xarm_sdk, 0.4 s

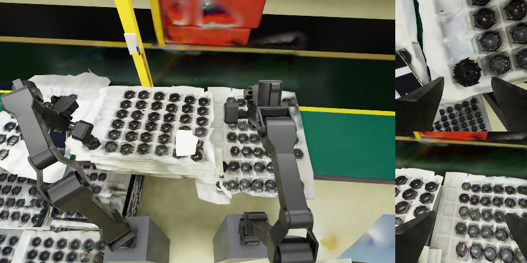R 347 -207 268, 76 2 -65, 1 -100 -2, 86. L 321 374 191, 29 -13 -95, -37 -93 1, 55. Camera -97 -23 848, 53 -2 -85, -3 -100 1
right.set_servo_cartesian([347.2, -207.0, 268.1, -178.3, -49.4, -0.6])
right.set_gripper_position(850)
left.set_servo_cartesian([320.9, 374.0, 191.2, 179.2, -18.4, -21.7])
left.set_gripper_position(547)

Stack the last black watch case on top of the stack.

right.set_servo_cartesian([347.3, -207.0, 268.1, -178.3, -49.4, -0.6])
left.set_servo_cartesian([320.7, 374.1, 193.1, 179.0, -19.3, -20.6])
